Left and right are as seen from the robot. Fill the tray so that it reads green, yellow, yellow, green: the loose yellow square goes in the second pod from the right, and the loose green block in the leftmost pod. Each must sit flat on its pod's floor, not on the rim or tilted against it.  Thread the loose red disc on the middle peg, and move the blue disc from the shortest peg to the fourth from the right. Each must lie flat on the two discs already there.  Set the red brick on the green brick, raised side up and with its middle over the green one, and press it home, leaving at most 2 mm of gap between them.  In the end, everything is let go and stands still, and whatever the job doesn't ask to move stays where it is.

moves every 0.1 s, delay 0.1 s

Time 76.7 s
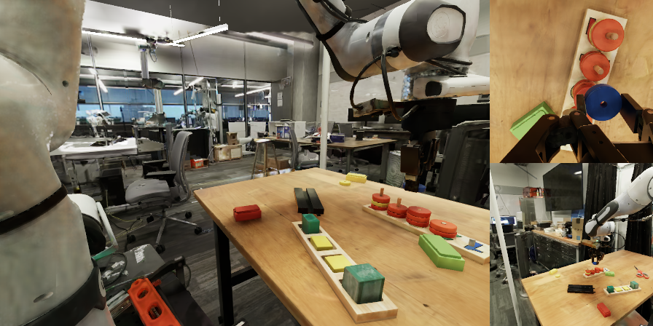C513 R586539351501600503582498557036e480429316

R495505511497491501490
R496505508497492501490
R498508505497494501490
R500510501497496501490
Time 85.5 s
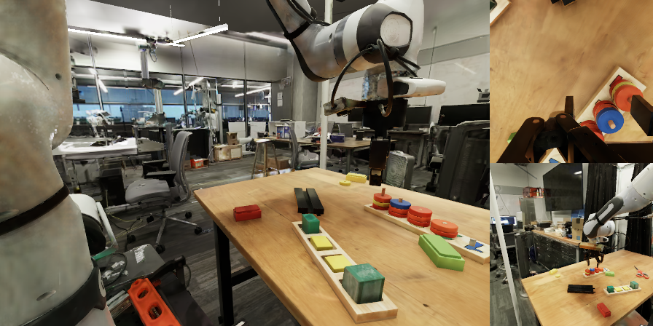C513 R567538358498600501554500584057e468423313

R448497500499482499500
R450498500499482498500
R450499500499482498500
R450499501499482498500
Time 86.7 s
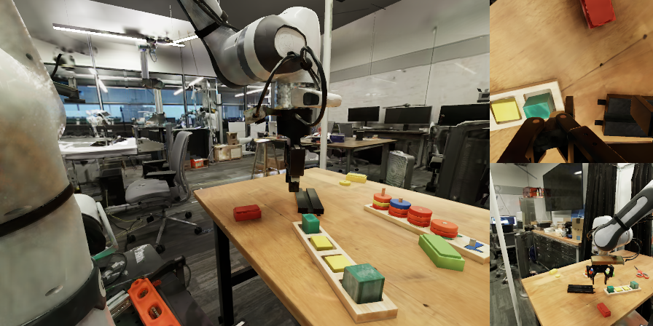C513 R522542362498600500506500600057e441415301

R457506503500482498500
R457506504500482498500
R459510505501482498500
R463512505501482498500
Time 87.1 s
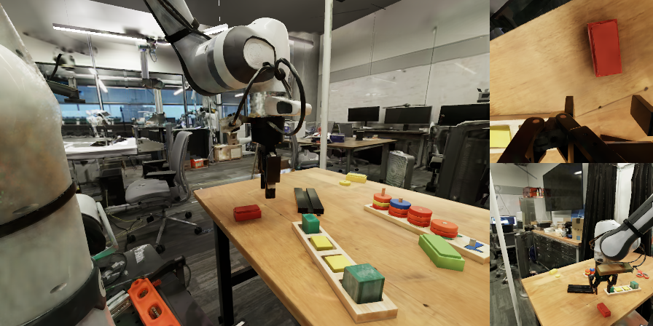C513 R508546363498600499489501599057e435415297

R468513505501484499500
R479508505501488499500
R490509505502493499500
R498510506502496499500
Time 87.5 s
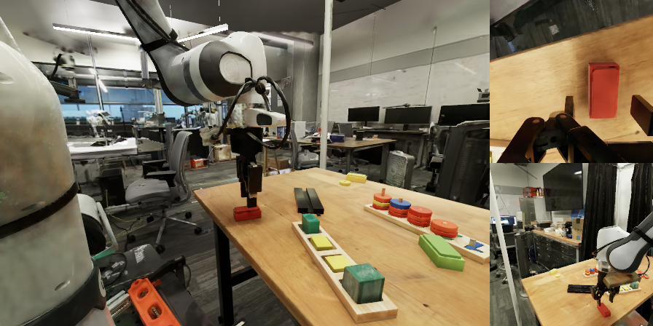C513 R499551363499600499476501597057e433415295

R501511505501497499500
R502511506
R503511507
R504510508
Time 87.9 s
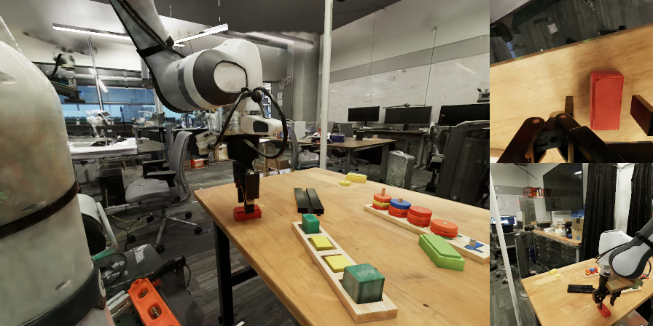C513 R498554362500600500475500597057e434415296

R505510508
R505508508
R505508508
R505508508
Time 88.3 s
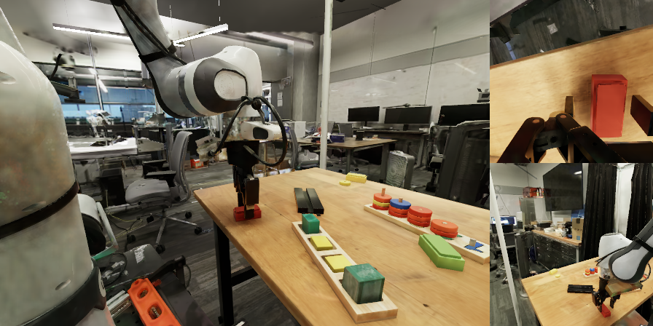C513 R498557362500600500475500597057e436415298

R505506507
R504503507
R505501507
R505500507
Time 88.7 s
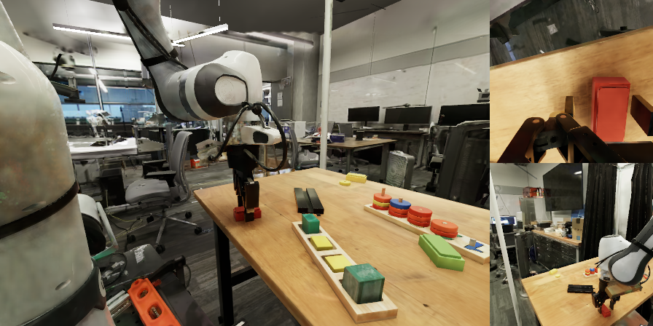C513 R498558362499600500475500597057e438415300

R505499507
R505499507
R505499507
R505499505
R505500503
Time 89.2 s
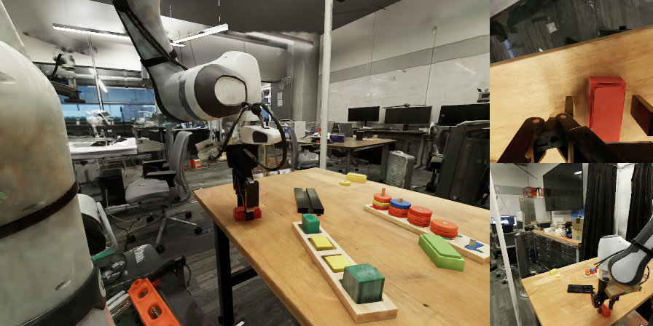C513 R498558364500600500474500596057e438415300

R504500501
R502500500
hold
hold
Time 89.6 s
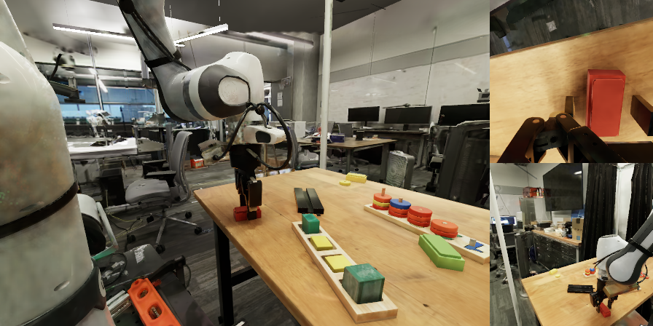C513 R499558364500600500474500596057e439415301

hold
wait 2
R499499499500500500460
R499499499500500500460
R499499499500500500460
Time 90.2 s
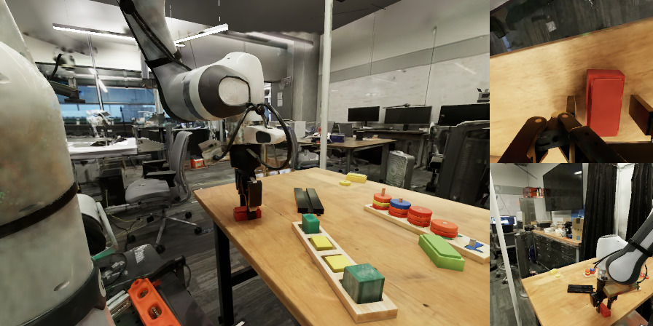C513 R499558364500600500474500597044e439415301

R499499499500500500460
R499499499500500500465
R499499499500500500467
R499499499500500500467
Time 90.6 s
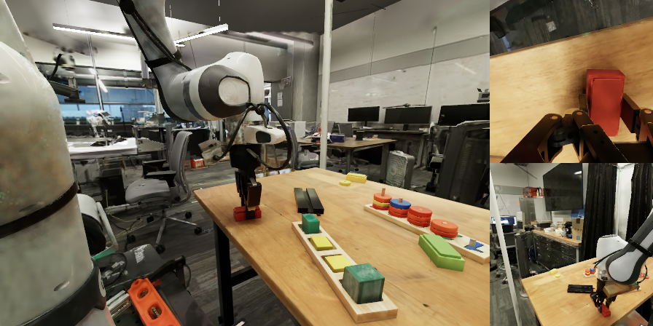C513 R499558364500600500474500597033e439415301

R499499499500500500467
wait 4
R499495499
R499491499
R501484499500495500490
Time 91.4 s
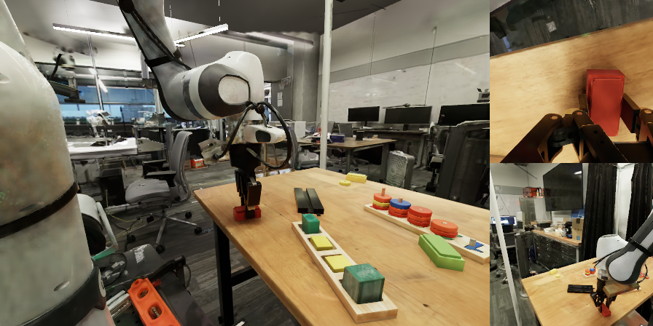C513 R499558364500600500474500597033e437415300

R504477498500489500490
R517472493501485500490
R530469488501483500490
R541474483501484500490
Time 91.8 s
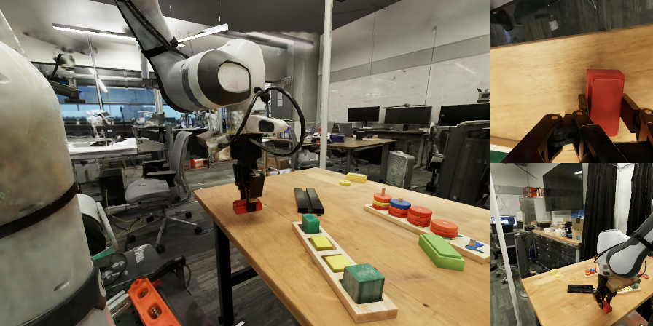C513 R503550362499600500460499591033e434415296

R547480479500486500490
R549486477499487499490
R551491477498487499490
R551494477497487499490
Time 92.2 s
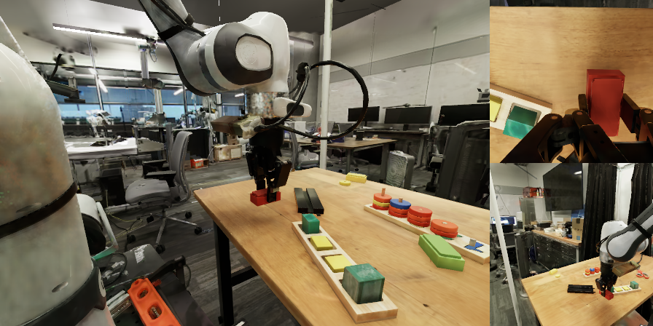C513 R513544356499600503449497586033e434415293

R552498477497487499490
R554501477497487500490
R555503476496487500490
R556504476496487500490
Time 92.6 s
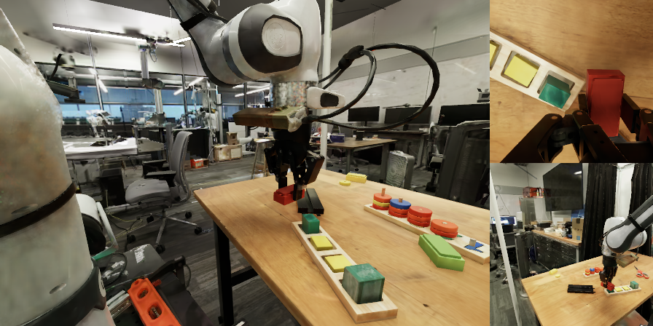C513 R525542350500600504438497579033e439415295

R557506476496487499490
R557507475496487499490
R556508475496487500490
R556508475496487500490
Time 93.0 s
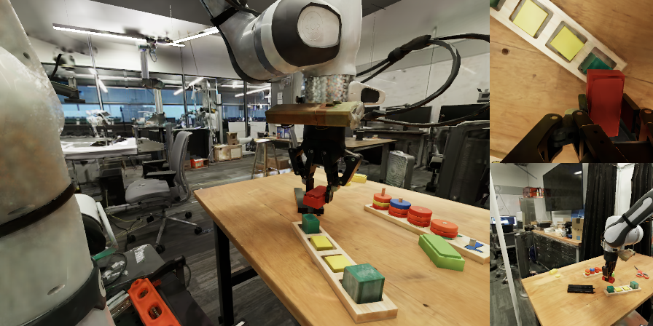C513 R539541344500600503428498570033e446416298

R557509475496487500490
R556510476497488500490
R556511477497488501490
R556513477497488501490
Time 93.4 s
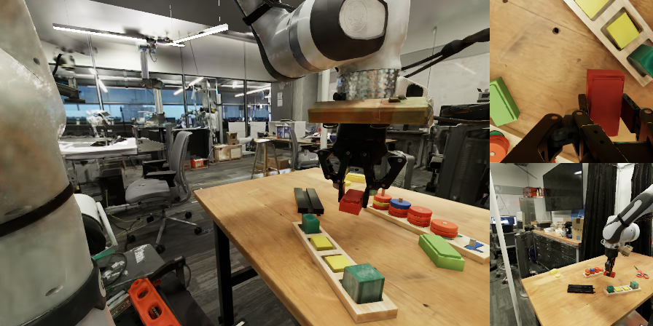C513 R554541336500600502419499558033e455417302

R556513477497488501490
R556515477497487500490
R553516478497487500490
R548516480497489501490
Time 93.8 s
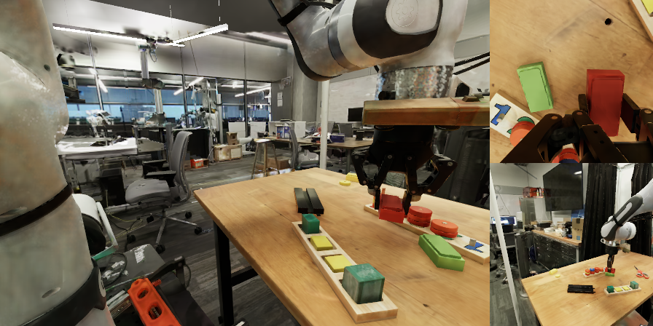C513 R565542331501600502412499548033e463419306

R538515485497492501490
R533515487497491501490
R529515489497491500490
R527515489498491500490
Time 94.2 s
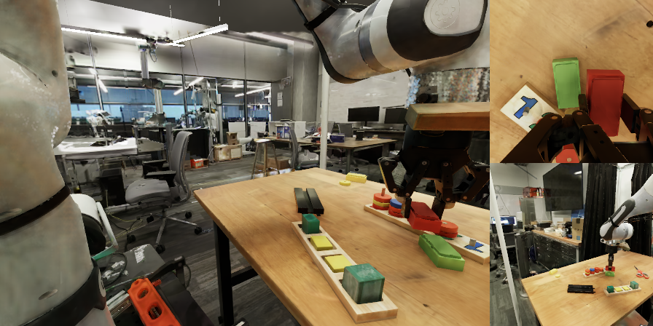C513 R573544327500600502408499539033e469422308

R523514490498492500490
R519515491498495501490
R515517493498497501490
R513518495
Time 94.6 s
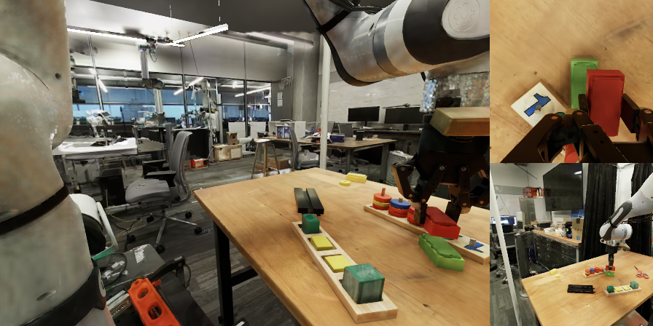C513 R576546325500600502406499533033e472424309

R512517496
R511517497
R511518497
R511516497
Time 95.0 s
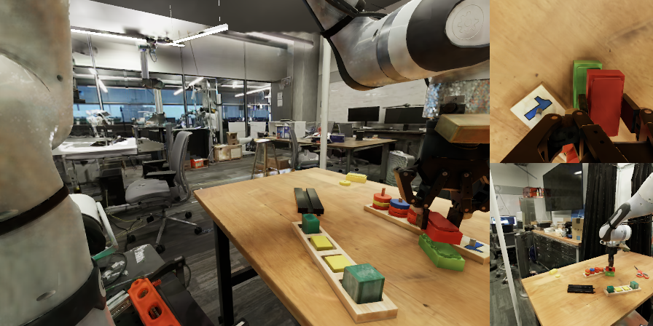C513 R577548325499600502405498533033e474424310

R511514497
R511512497
R511511497
R511510497
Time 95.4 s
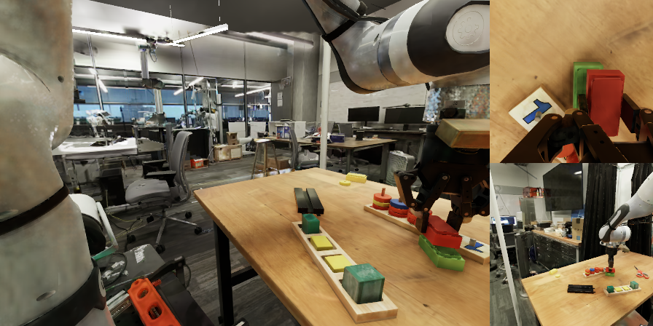C513 R577550325498600501406498533033e476425311

R508507498
R505504499
R502501500
hold
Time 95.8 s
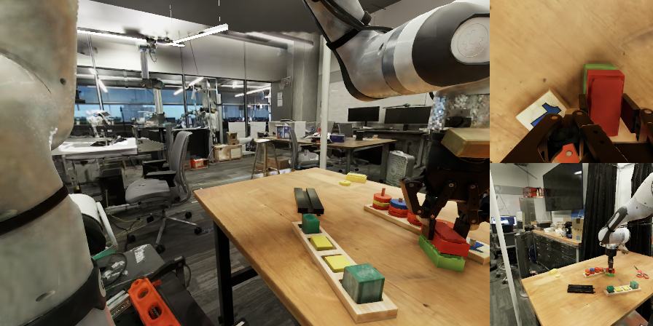C513 R580552324499600500406499533033e478427312

R499497500
R498498500
R498498500
R498498500
R498498500
R498498500
R498498500
R498498500
R497499500
R497499499
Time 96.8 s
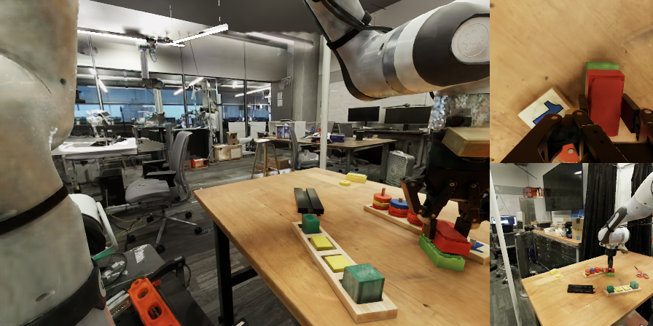C513 R580551325500600500406500533033e478427312

R497500499
R497500499
R497501499
R497501499
R498500499
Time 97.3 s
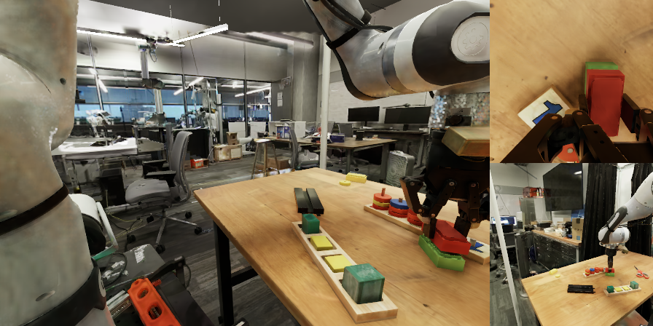C513 R580551324499600500406499533033e477427312

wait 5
R500501500
hold
R500502500
hold
hold
R501502500
R501502500
R501502500
R501502500
R501503500
R502503500
R502503500
R502503500
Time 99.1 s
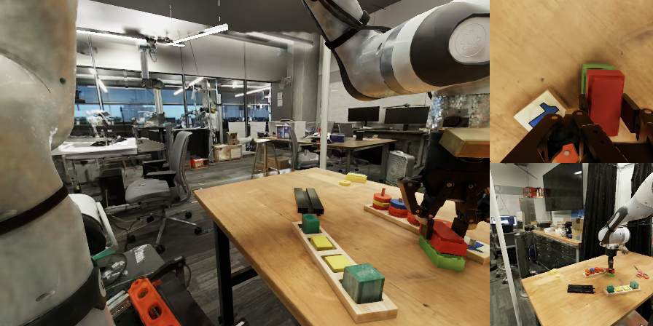C513 R579552324499600500406499533033e477426312

R502503500
R502502500
R502502500
R502501500
R501501500
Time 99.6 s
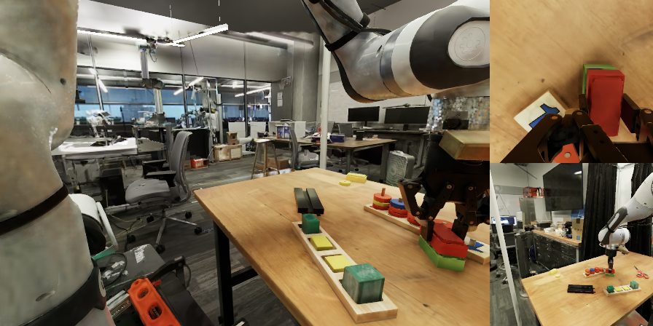C513 R579552324499600500405499533033e478427312

R501502500
R501503500
R501503500
R501505500
R501507500
R500509500
R500511500
R500512500
R500514500
R500514500
R500514500
R500514500
R500514500
R499514500
R499514500
R499514500
R499514500
R499514500
R499514500
R499514500
R499514500
R499514500
R499515500
R499516500
R499517500
R499517500
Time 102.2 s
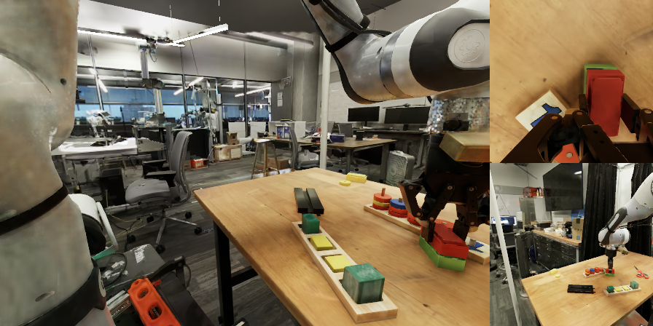C513 R579553324500600500405500533033e478427312

R499515500
R499514500
R499514500
R499514500
R499514500
R499514500
R499514500
R499514500
R499514500
R499514500
R499514500
R499514500
R499514500
R499507500
R499501500
R499501500500500500516
